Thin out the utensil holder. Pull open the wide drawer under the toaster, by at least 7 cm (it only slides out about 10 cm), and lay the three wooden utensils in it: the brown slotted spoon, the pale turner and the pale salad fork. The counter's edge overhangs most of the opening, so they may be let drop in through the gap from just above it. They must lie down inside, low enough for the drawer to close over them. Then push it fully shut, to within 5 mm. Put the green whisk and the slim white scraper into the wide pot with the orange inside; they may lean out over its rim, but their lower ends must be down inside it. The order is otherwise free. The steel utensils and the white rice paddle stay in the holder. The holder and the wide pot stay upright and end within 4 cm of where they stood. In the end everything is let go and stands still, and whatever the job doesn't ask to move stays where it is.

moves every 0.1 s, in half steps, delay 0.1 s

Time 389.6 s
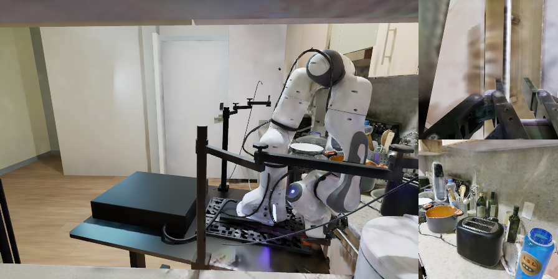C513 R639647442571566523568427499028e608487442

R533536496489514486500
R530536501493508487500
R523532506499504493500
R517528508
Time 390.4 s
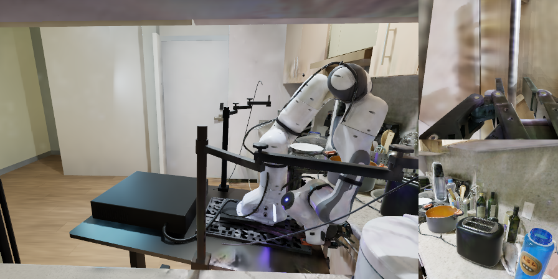C513 R646654440579560511561421498026e621498437

R507506510501498501488
R506506511501498501493
R506504511501498501481
R503504511503498503486
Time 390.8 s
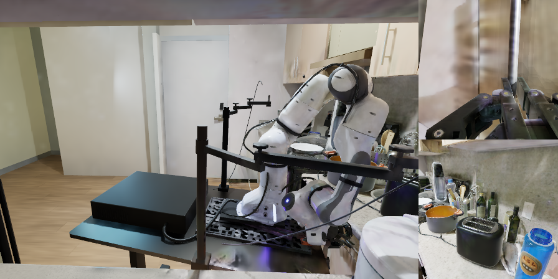C513 R647654440579560510560420499012e621498435

R501502513503498503488
R501502513503498503488
R501502513503498503488
R501502513
R501502513
R501502513
R501502513
R487500513504498507490
R475500511503498511490
R460500514504498527490
R446500514504498541490
R432500515505500555490
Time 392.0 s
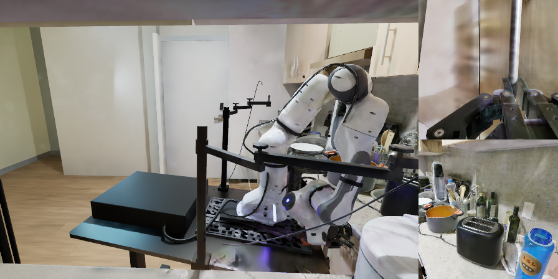C513 R647655440578562511562422499012e620497437

R419502516503500565490
R408502516503502568490
R400502516505502566490
R393502518505502564490
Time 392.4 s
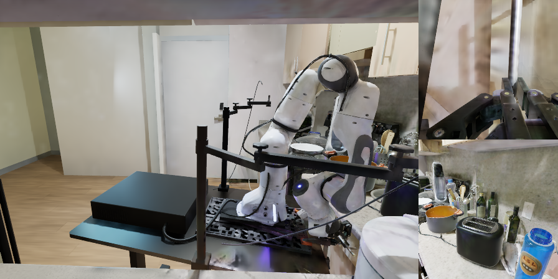C513 R640655440561579512579439499012e614489445

R391502516503502559490
R411502516503500545490
R414504516503498540490
R419504516504498535490
